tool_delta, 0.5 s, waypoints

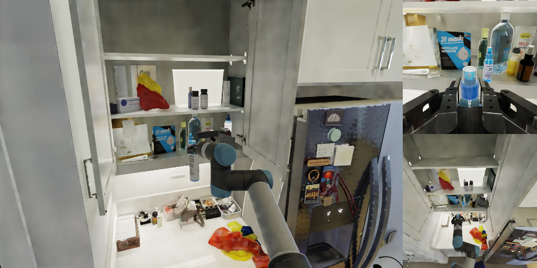R -32 336 958, -42 21 88, 90 0 43, 24. Camera 992, 0 27 96, 100 0 0

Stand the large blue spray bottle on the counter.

R415476614525498493476
